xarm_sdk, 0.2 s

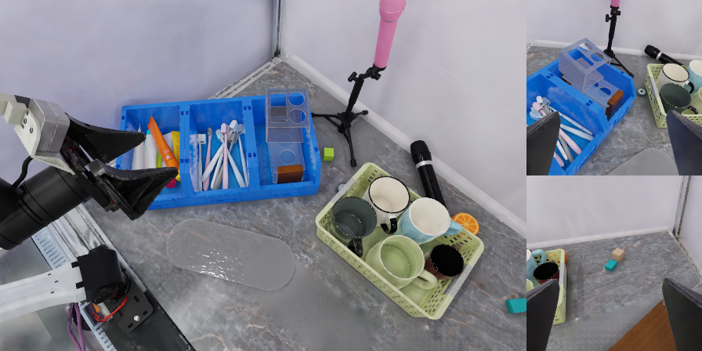R 257 -307 318, 99 -11 12, -10 -99 -8, 84. L 202 284 363, 100 -3 0, -3 -99 16, 84. Camera 145 -3 767, 32 33 -89, 73 -69 0
right.set_servo_cartesian([257.3, -306.8, 318.3, -32.3, -81.6, -153.8])
right.set_gripper_position(850)
left.set_servo_cartesian([201.5, 284.1, 362.7, 88.3, -80.7, 89.9])
left.set_gripper_position(850)

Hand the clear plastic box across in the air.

right.set_servo_cartesian([258.1, -300.9, 316.5, -30.8, -82.2, -153.2])
right.set_gripper_position(812)
left.set_servo_cartesian([213.0, 285.9, 356.4, 97.3, -80.1, 82.9])
left.set_gripper_position(776)
